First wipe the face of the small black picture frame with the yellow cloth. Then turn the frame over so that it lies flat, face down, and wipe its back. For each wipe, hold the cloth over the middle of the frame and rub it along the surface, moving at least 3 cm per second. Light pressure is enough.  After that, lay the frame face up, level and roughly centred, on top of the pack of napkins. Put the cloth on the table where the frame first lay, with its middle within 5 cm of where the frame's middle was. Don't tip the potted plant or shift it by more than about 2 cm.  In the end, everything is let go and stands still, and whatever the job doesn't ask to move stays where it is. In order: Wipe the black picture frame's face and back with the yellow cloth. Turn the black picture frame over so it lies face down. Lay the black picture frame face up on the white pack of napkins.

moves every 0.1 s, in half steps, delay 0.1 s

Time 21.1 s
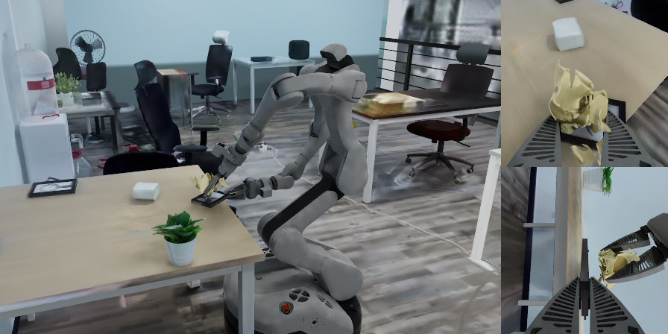C519 R469705732414499448501400501015e597646802 L450693717445582518531500595080e529559650 E500533

L495512513
L494508511500504500500
L495504509
L495506507e499514497
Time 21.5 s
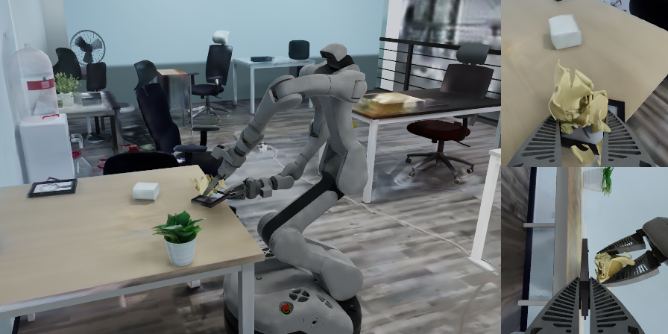C519 R469705732414499448501400501015e597646802 L450695718446582518532500595080e528561652 E500533

L497510508e499518497
L500514500
L498508499
hold
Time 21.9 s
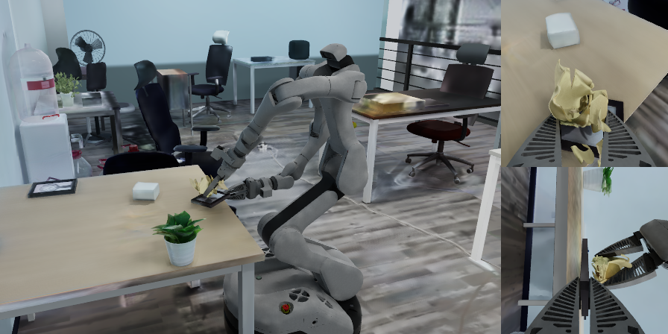C519 R469705732414499448501400501015e597646802 L450697720446582519533500594080e528563652 E500533

hold
hold
hold
hold
hold
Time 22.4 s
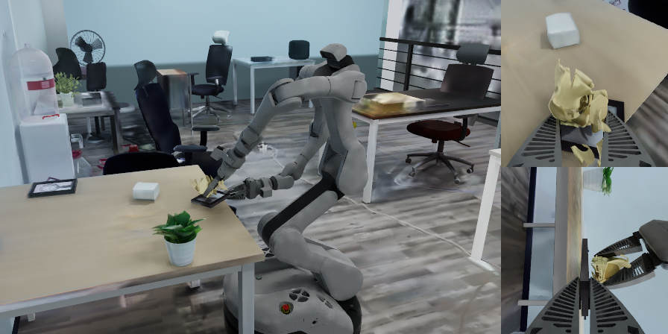C519 R469705732414499448501400501015e597646802 L449697720446582519533500594080e528564652 E500533

hold
hold
hold
hold
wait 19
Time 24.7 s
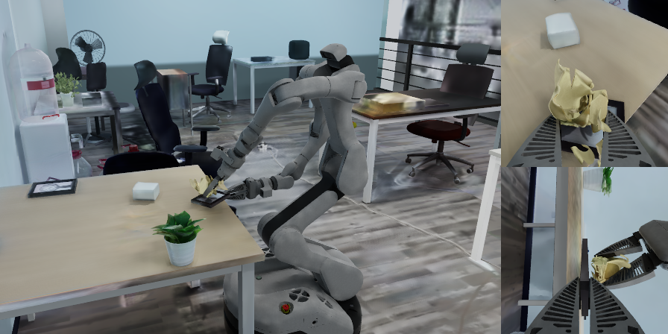C519 R469705732414499448501400501015e597646802 L449697720446582519533500594080e528564652 E500533

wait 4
L493500485
L485502469
L482506474
L481506489
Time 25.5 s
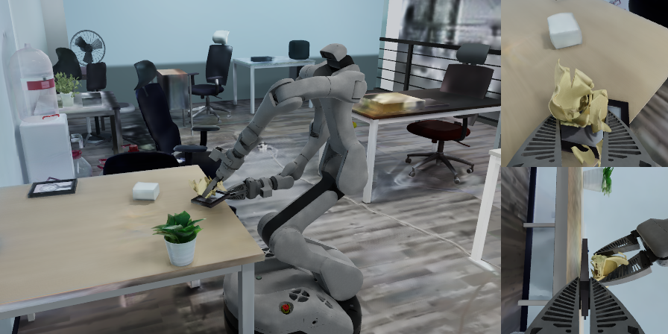C519 R469705732414499448501400501015e597646802 L447697717446582519533500594080e528564652 E500533

L491506514
L501508534
L515510541
L524510540
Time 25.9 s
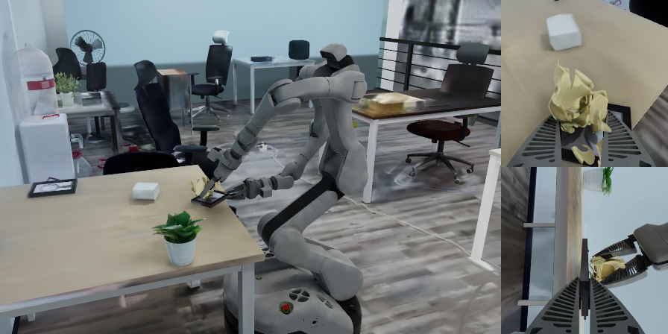C519 R469705732414499448501400501015e597646802 L446698720445582518533501594080e527565654 E500533

L526508528e499518497
L524506515e501516490
L515510488
L503508473
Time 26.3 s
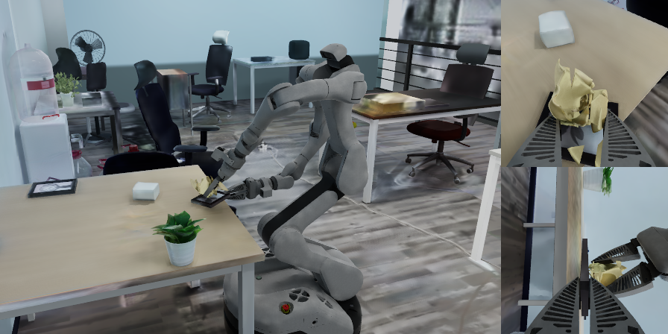C519 R469705732414499448501400501015e597646802 L449700724445582519533501594080e527568654 E500533

L487510464
L478506460
L472504465
L470502477
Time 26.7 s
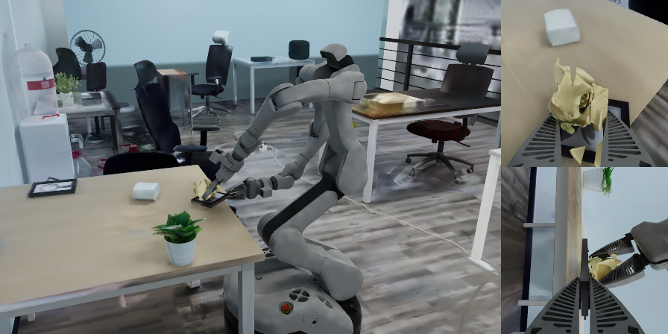C519 R469705732414499448501400501015e597646802 L447701719446582519533500594080e527568652 E500533

L479504499
L491506520e496516511
L509506535e497518509
L520510539
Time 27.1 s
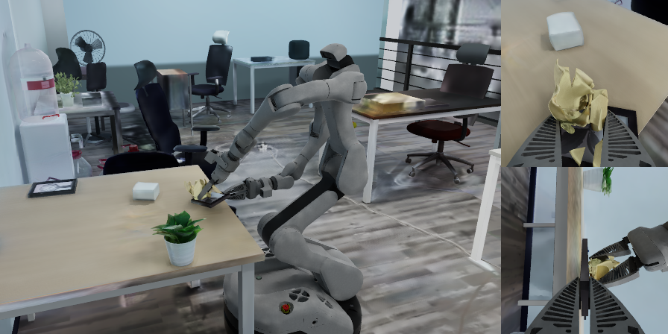C519 R469705732414499448501400501015e597646802 L443701719445581518533501594080e527569653 E500533

L530508534
L537508528
L531506507
L523506489
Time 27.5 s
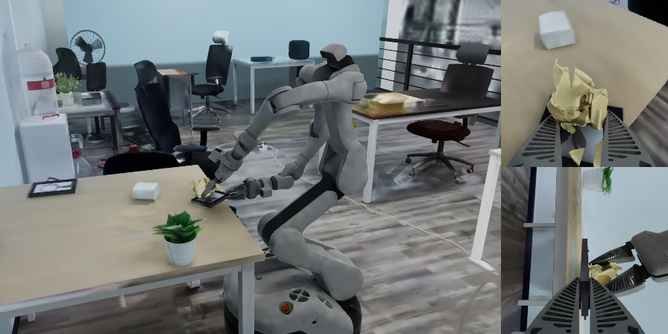C519 R469705732414499448501400501015e597646802 L446701725445581518533501594080e526571654 E500533

L507508469
L496512458
L482510460
L477508462e505506485
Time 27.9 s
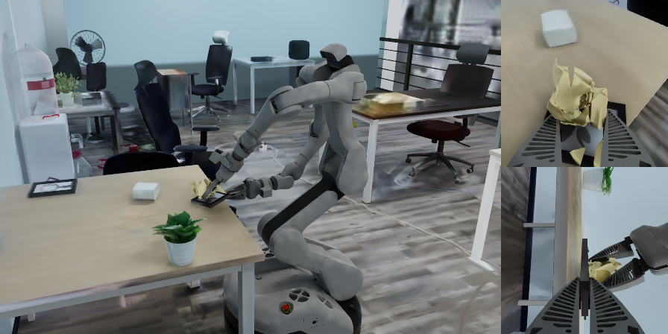C519 R469705732414499448501400501015e597646802 L446701721445581520534500594080e527570652 E500533

L487506472e505508487
L495508490
L495506502
L504506508
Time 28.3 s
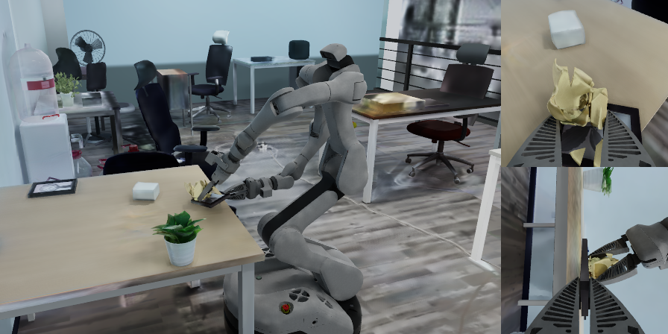C519 R469705732414499448501400501015e597646802 L443701717445581519533501594080e528571650 E500533

L513506511
L517506512
L516506514
L516506514
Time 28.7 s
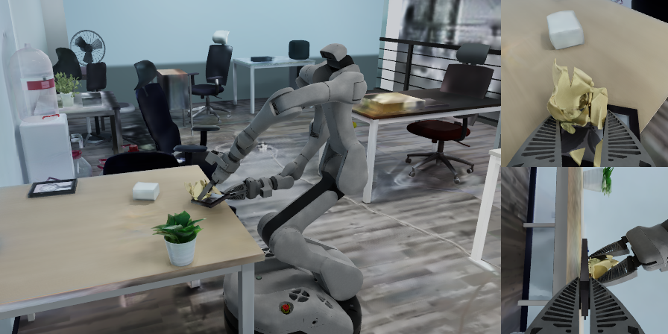C519 R469705732414499448501400501015e597646802 L443702719445581518533502594080e527571651 E500533

L516504514
L516504514
L512504508
L509506505
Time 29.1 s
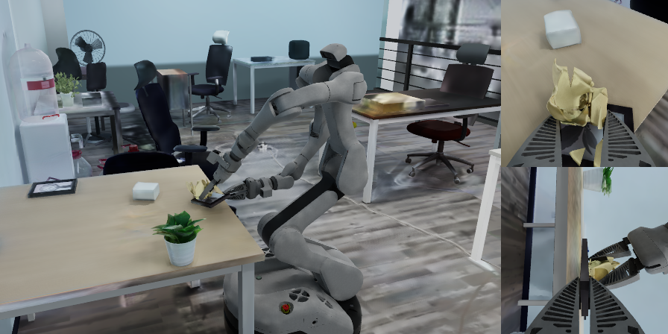C519 R469705732414499448501400501015e597646802 L444702720445581518533501594080e527572652 E500533

L507506505
L507504505
L500500500500500500500
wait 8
L504496499
L509490499
L519482494499500496500
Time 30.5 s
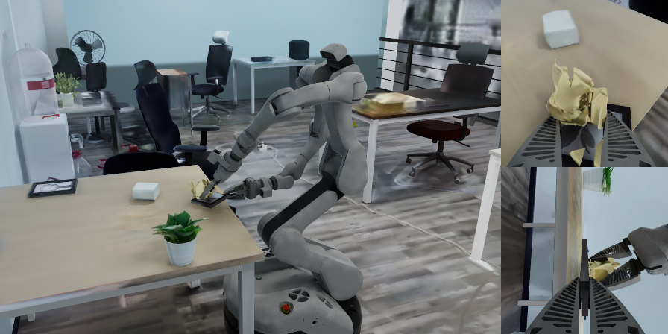C519 R469705732414499448501400501015e597646802 L445701721445582518534501594080e527571652 E500533

L523478489499498491500
L524484487496498488500
L522490491495500485500
L519496494495500485500
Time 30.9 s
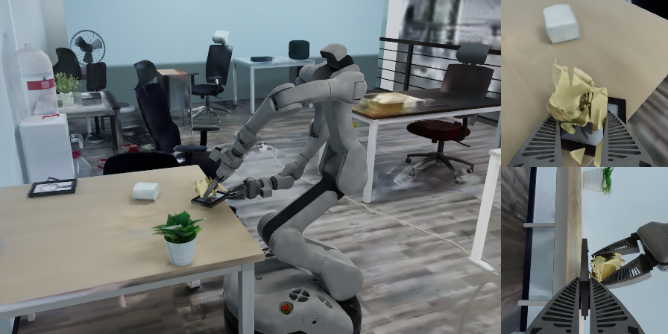C519 R469705732414499448501400501015e597646802 L450699719451585517533501594080e528567651 E500533

L514496496495500490500
L508496501
L506500500499500496500
L507504498500500494500
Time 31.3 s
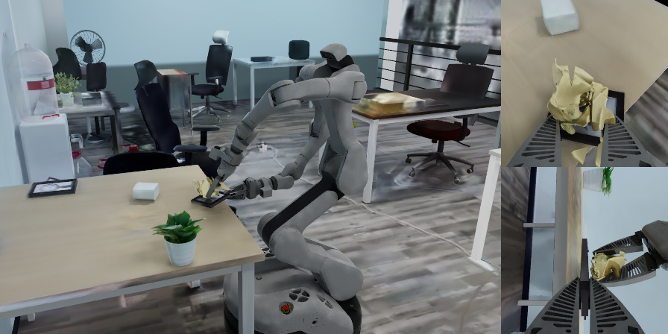C519 R469705732414499448501400501015e597646802 L453699718456589514533501594080e527564653 E500533

L509506499498500493500
L506504500
L504504501
L504506501
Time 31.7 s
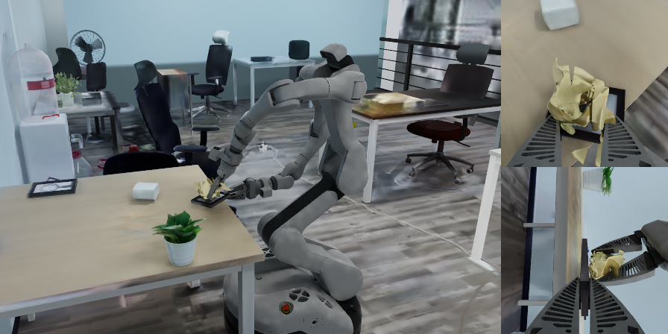C519 R469705732414499448501400501015e597646802 L454700718459590513533501595080e527564654 E500533

L504504501
L502504501
hold
hold
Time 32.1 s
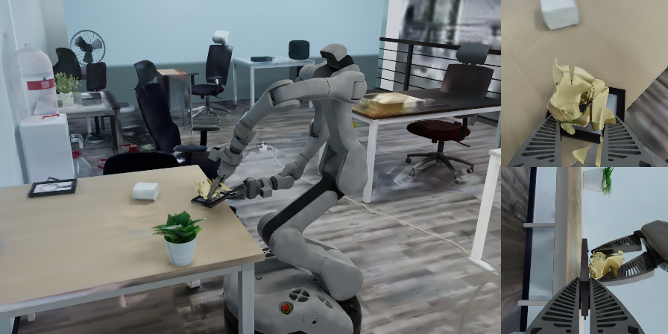C519 R469705732414499448501400501015e597646802 L454700718459590513533501595080e527564654 E500533

L504502499
L504502499
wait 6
L493500485
L485500471
L481500476
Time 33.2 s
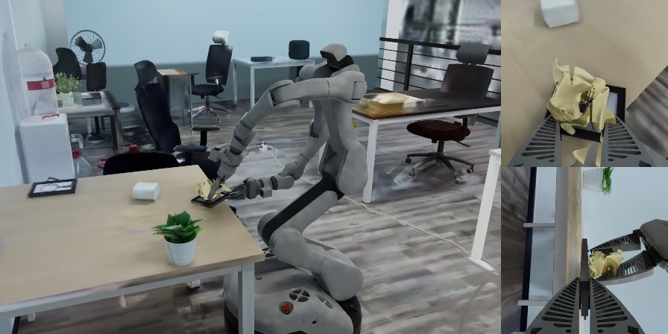C519 R469705732414499448501400501015e597646802 L454701717460591514533500594080e527564653 E500533

L481496489
L489496513
L496498530
L509498539
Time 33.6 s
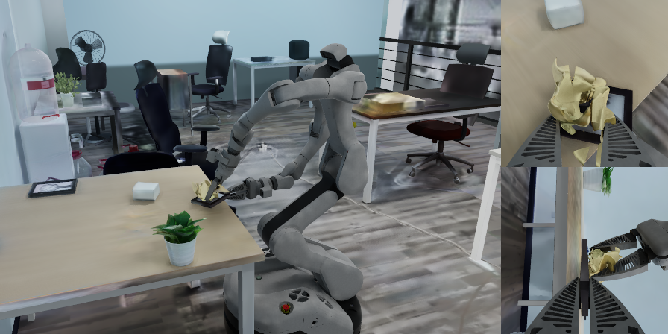C519 R469705732414499448501400501015e597646802 L452701716460590513533501594080e527564654 E500533

L520498539
L524498528
L523498514e503510486
L511498493e508508477
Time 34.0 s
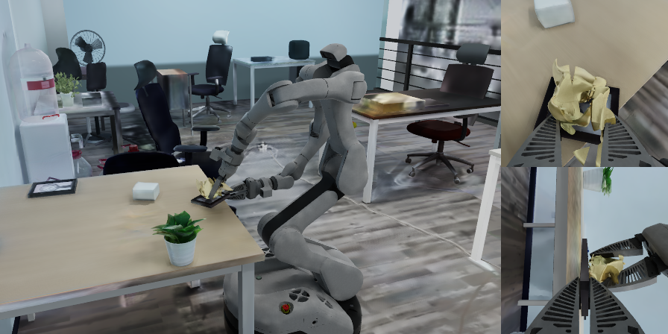C519 R469705732414499448501400501015e597646802 L456701721459590513533501594080e526565655 E500533

L502500475
L487500464
L475498462
L467498467
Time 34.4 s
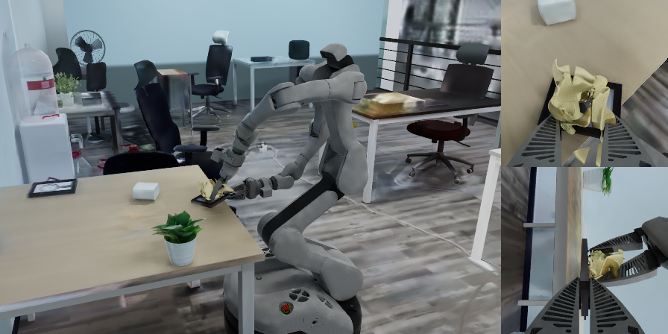C519 R469705732414499448501400501015e597646802 L456701718460590514533500594080e528566652 E500533

L468498478
L477496500
L484496520
L501496534
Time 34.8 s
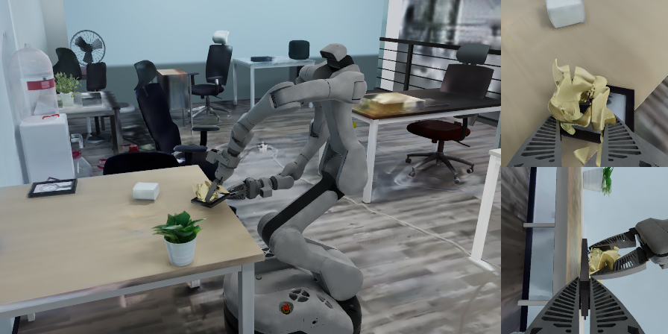C519 R469705732414499448501400501015e597646802 L452701715459590513533501594080e527566652 E500533

L516500540
L523498536e498516499
L526498528e503516492
L522502504
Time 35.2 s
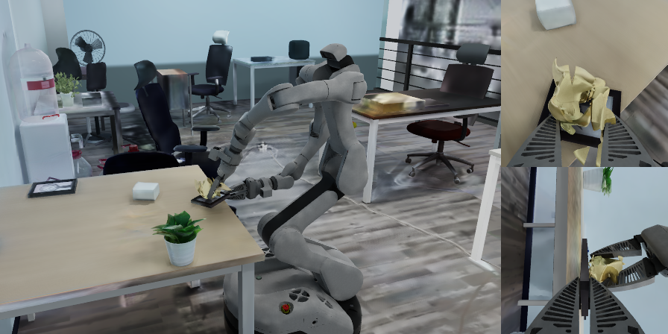C519 R469705732414499448501400501015e597646802 L455701721459590513533501594080e527567654 E500533

L513500488
L493496472
L482498462
L471498462
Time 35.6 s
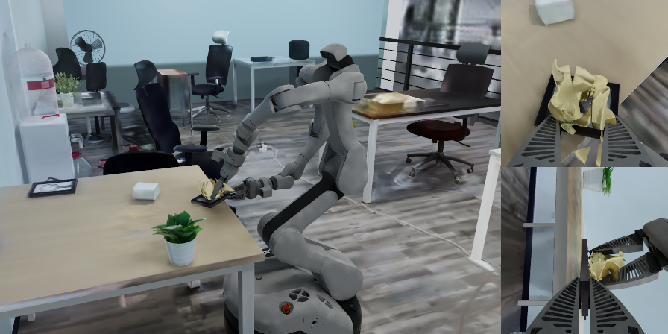C519 R469705732414499448501400501015e597646802 L457702719460590514533500594080e528568651 E500533

L469498468
L476498479
L481498493
L483498505
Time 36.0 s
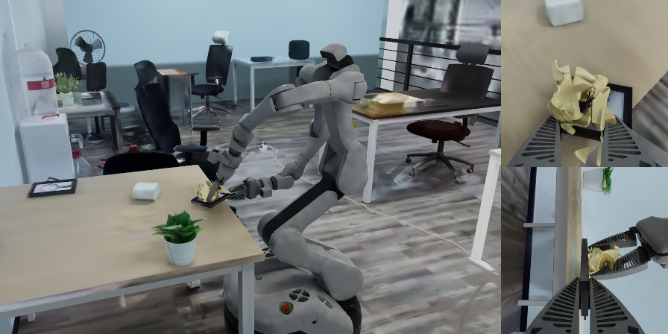C519 R469705732414499448501400501015e597646802 L453702714460591514533500595080e528567650 E500533

L492496512
L502496513
L506498513e501510496
L507498515e501510496
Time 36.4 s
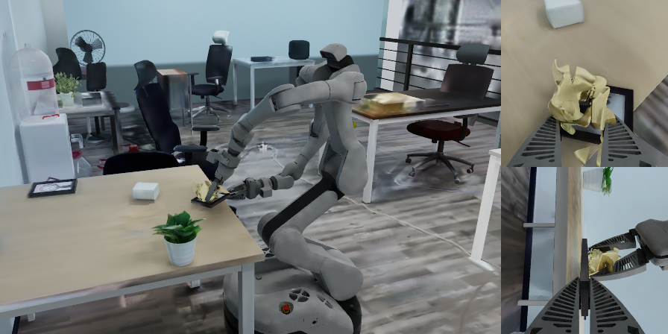C519 R469705732414499448501400501015e597646802 L452702716459590513533501594080e528568651 E500533

L507502511
L505498510
L503498510
L501498509
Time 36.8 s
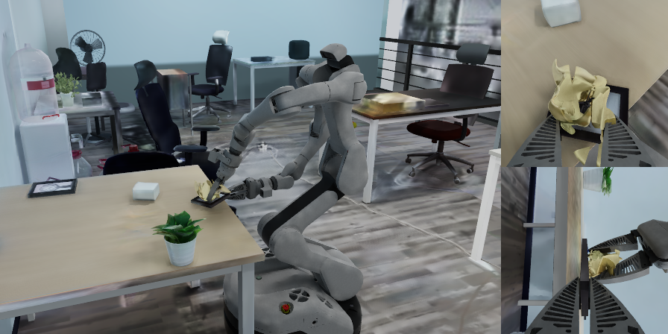C519 R469705732414499448501400501015e597646802 L454702717460591513533501594080e528569651 E500533

L500498506
L498496506
L498496506
L500500500
L500500500
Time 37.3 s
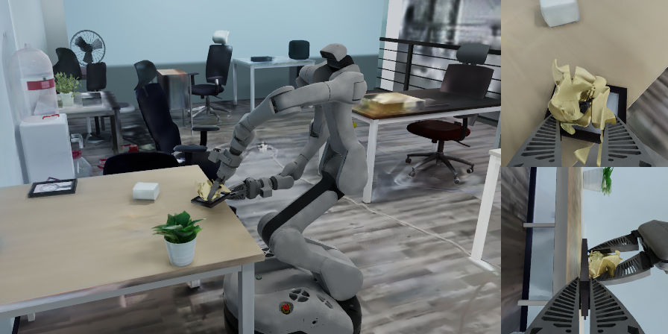C519 R469705732414499448501400501015e597646802 L454702718459590513533501594080e528569651 E500533

hold
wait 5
L501480492
L503460484
L506460460
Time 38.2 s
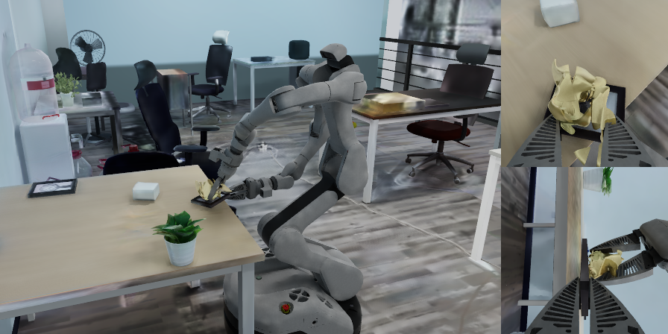C519 R469705732414499448501400501015e597646802 L455700717460590514533500594080e528568649 E500533

L510470436
L509480439
L508490437
L510500429e534504446
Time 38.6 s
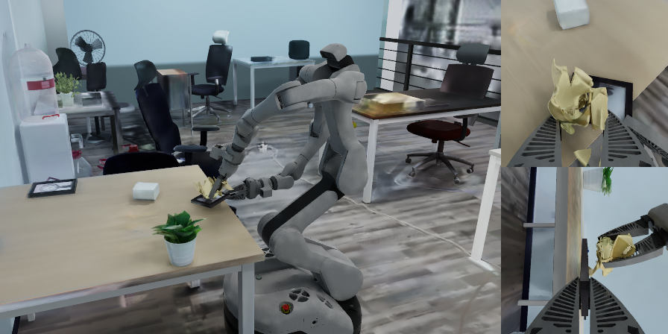C519 R469705732414499448501400501015e597646802 L457695707459590514532500595080e533563641 E500533

L513504422e539510444
L512506449
L514506450
L516508438
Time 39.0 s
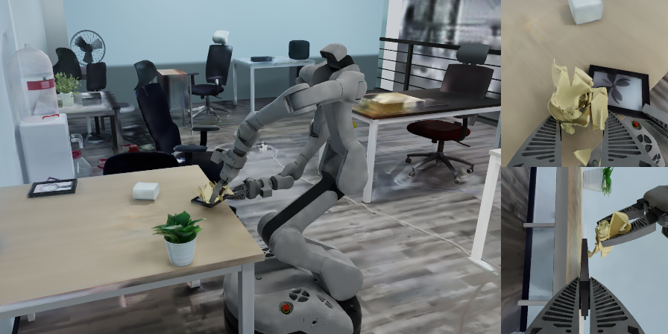C519 R469705732414499448501400501015e597646802 L459696695459590514532500595080e539563632 E500533

L514506424
L507500450
R500490500 L508504448
R500482500 L512508436e536510464
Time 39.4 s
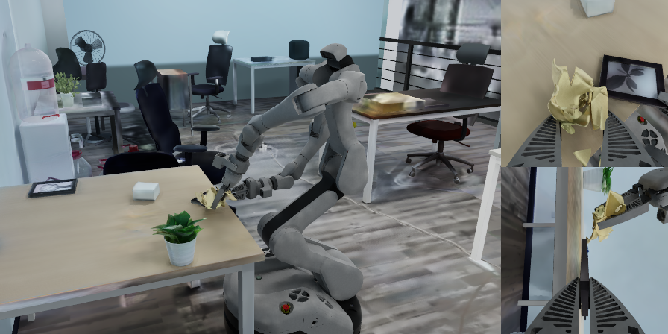C519 R469704732414499448500400501015e598646803 L461697684459590514533500595080e545563626 E500533

R501478503 L515510427e541512462
R502458505493500495490 L516528442
R502436507486500491490 L516542455
R506426502477500488490 L507534473
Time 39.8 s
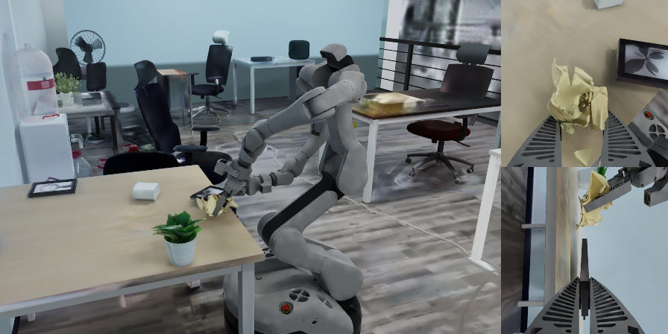C519 R468698732414499449498400504015e600644805 L464701673459590514533501594080e550565621 E500533

R506426500474500484490 L502522488
R506448500481498489490 L499512496
R506452500477498488490 L499506497
R504448499471500481490
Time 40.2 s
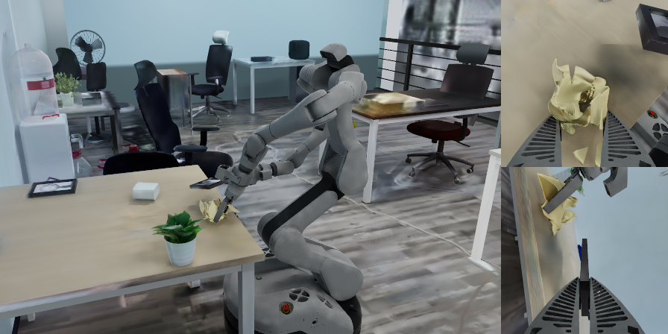C519 R468686732414499449489403520015e605641809 L465704671459590514533500595080e551567620 E500533

R505462498454498473490
R506486500441498464490
R504498499425498454490
R505496498414500448490
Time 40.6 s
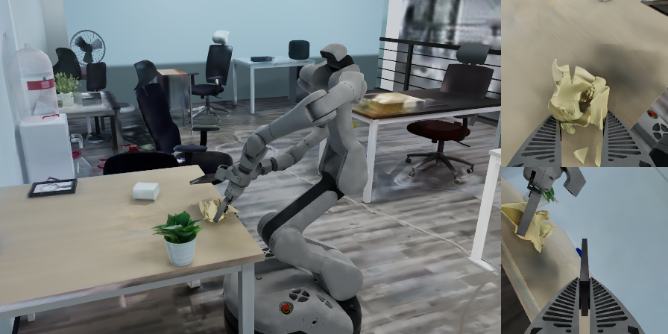C519 R468681732414500449468422553015e607639810 L464705670459590514532500595080e551568620 E500533

R503494497412500448490
R499492497412500450490
R499492497410500449490
R502490494410500449490
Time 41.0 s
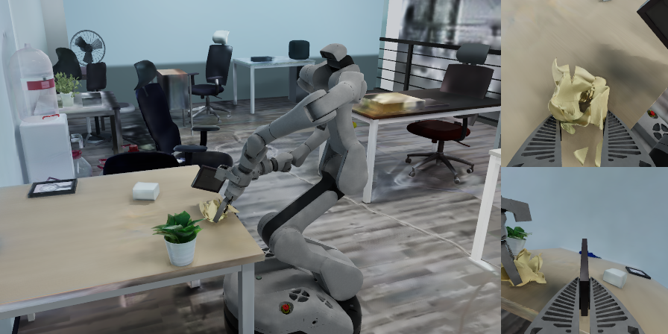C519 R469683732414502449449486585015e607640807 L464705670459590514533500595080e551568620 E500533

R502490494412500450490
R502492494412500448490
R502496494416500449490
R506498494418498450490
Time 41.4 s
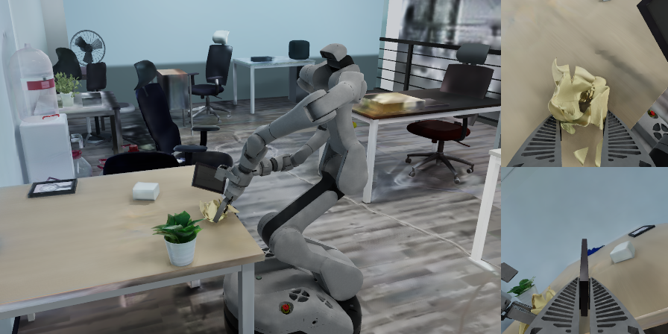C519 R469682731414501449459558570015e608640805 L464705670459590514533501595080e551568620 E500533

R508500494430498458490
R505498498441498464490
R503520499455500471490
R503538497466498477490
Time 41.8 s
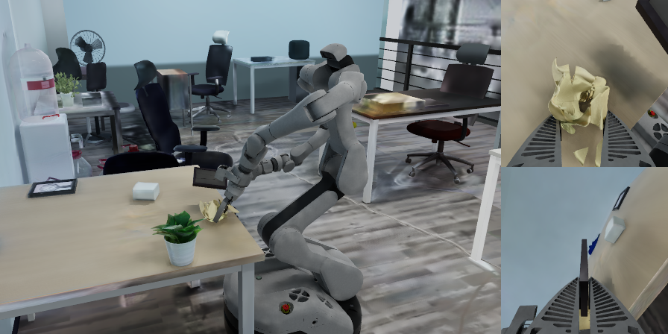C519 R470682729415501448482593532015e610639804 L464705670459590514533501595080e551568620 E500533

R501560498467500480490
R498566499466500482490
R496570499472500484490 L501488504
R494568500479500486490 L499474508
